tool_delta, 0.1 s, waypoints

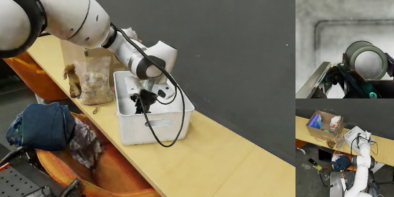R -20 505 611, -29 96 -5, -20 -1 98, 60. Camera 549, 2 54 84, 100 -5 0

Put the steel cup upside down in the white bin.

R500500501501499501460
